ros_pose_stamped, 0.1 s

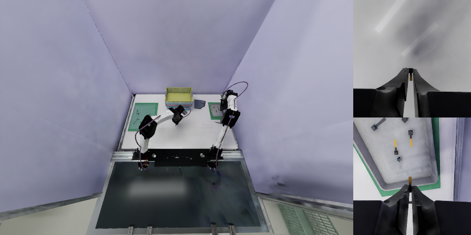R 461 -477 83, 24 -7 -97, -22 -98 1, 6. L 305 7 59, 22 -22 -95, -69 -73 1, 6. Camera -169 17 954, 52 -1 -85, -1 -100 1
right_pose: {position: {x: 0.4609, y: -0.4765, z: 0.0833}, orientation: {x: 0.986, y: -0.109, z: 0.124, w: 0.021}}
right_gripper: {position: 0.0061}
left_pose: {position: {x: 0.3049, y: 0.0067, z: 0.0593}, orientation: {x: 0.918, y: -0.364, z: 0.146, w: 0.062}}
left_gripper: {position: 0.0060}

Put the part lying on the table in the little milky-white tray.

right_pose: {position: {x: 0.4610, y: -0.4791, z: 0.0633}, orientation: {x: 0.989, y: -0.105, z: 0.107, w: 0.009}}
right_gripper: {position: 0.0006}
left_pose: {position: {x: 0.3155, y: -0.0029, z: 0.0451}, orientation: {x: 0.920, y: -0.355, z: 0.155, w: 0.057}}
left_gripper: {position: 0.0014}
